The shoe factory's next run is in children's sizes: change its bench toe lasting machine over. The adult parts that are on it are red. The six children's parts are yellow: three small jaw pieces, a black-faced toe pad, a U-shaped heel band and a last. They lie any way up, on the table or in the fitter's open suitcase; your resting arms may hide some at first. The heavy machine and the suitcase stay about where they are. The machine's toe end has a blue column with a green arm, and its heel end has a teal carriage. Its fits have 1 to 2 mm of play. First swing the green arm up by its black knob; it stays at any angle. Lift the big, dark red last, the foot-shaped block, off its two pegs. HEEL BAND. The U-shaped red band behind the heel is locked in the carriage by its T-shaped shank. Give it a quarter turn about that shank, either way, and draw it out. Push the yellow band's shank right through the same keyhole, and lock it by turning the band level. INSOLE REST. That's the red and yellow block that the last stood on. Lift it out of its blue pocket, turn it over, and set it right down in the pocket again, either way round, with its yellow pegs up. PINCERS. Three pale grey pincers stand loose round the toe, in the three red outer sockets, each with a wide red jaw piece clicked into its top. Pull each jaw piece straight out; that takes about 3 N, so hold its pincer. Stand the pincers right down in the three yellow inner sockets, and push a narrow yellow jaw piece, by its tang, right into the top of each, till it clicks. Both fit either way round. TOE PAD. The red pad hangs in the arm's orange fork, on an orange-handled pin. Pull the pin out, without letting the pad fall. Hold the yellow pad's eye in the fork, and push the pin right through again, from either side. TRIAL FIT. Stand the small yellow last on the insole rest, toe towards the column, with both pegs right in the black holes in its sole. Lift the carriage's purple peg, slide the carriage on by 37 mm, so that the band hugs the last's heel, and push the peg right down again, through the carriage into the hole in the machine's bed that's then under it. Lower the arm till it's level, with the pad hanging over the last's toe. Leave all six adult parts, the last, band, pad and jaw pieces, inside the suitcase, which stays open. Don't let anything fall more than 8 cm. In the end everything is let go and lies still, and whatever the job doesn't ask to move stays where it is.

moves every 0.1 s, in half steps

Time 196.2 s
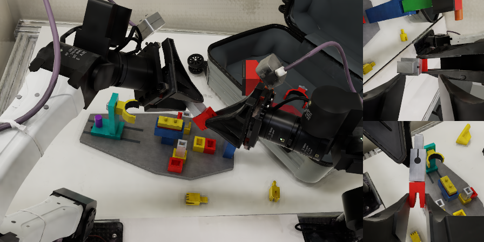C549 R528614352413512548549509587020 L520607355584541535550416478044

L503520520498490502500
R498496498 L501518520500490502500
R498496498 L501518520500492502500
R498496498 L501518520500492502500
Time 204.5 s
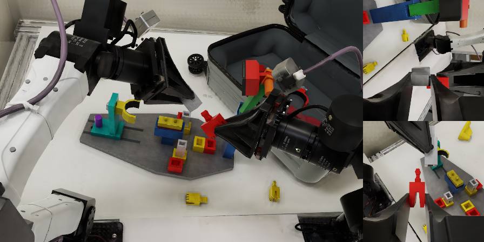C549 R531610344415514551553514584020 L518607359585542533549415482022

R509534511502506488490 L503482490501504496490
R507528507501502490490 L501490496
R505518505501502494490
R502506502
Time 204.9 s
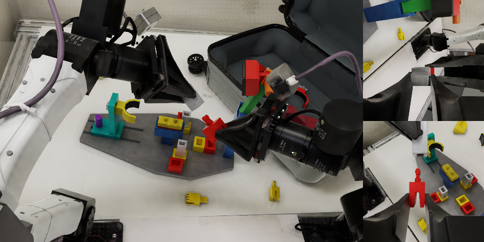C549 R533614345417518553555511582020 L518605358586540532547414480022

L501502504
L501502504
L501502504
L501502504
L501502504
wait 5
R507502491491496495490
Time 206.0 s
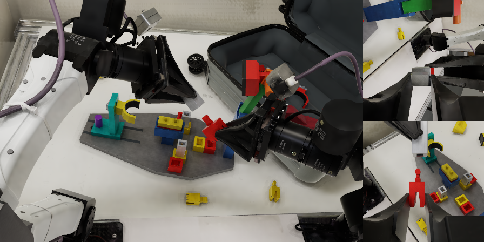C549 R533614346417518553556510582020 L518606358586541531547414481022

R514508484480492488490
R527500474468490484490
R536480465458490485490
R537438477453496492490
